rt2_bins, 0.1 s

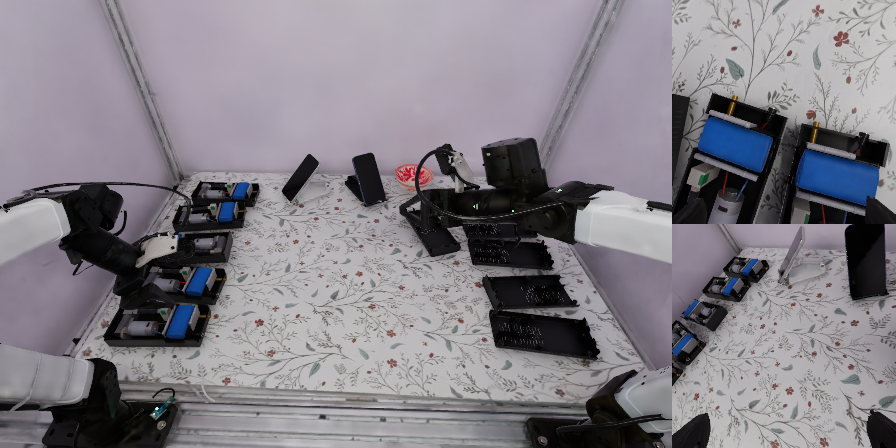R 328 -136 224, 57 65 -51, 54 -76 -36, 94. L 226 356 108, 20 -44 -88, -96 -26 -9, 94. Camera -186 2 643, 74 4 -67, 4 -100 -1

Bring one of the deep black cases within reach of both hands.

0 128 128 128 128 128 128 0 126 132 125 130 126 124 0
